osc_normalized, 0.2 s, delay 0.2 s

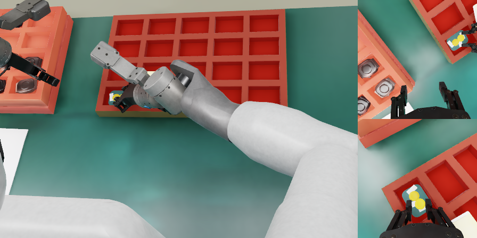R 464 115 40, 35 62 -71, 87 -49 0, 24. L 458 267 142, 22 -13 -97, -49 -87 0, 59. Camera 19 -203 874, 41 19 -89, 9 -98 -16

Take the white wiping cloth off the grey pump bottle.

[0.008, 0.005, 0.152, 0.011, -0.005, 0.001, -0.73, 0.000, 0.000, 0.000, 0.000, 0.000, 0.000, -0.65]
